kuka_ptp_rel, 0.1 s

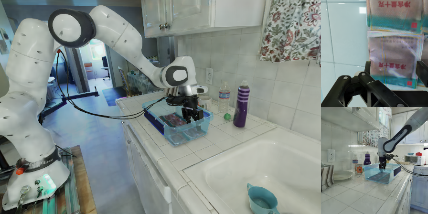R joints -15 30 2 -102 -19 133 6, 639 -193 31, -1 -23 -97, 9 97 -24, 72. Camera 156 -695 438, 47 79 -38, 84 -53 -7

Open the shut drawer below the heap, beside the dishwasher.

PTP_REL {A1 0.09, A2 -2.71, A3 0.50, A4 -0.70, A5 0.42, A6 -2.07, A7 -0.16}
GRIP(72.0)
